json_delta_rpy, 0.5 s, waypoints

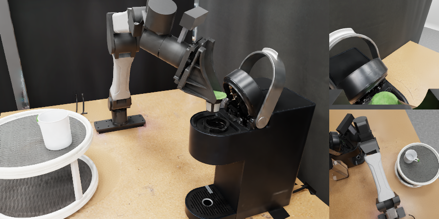R 511 109 341, 65 67 -37, 72 -70 -1, 43. Camera 1026 -206 603, -83 32 -45, 35 93 1

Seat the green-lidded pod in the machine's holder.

{"arm": {"position": {"x": 8.4, "y": 7.2, "z": -28.0}, "rotation": {"roll": 0.0, "pitch": 0.3, "yaw": -0.8}, "grip": 0.51}}
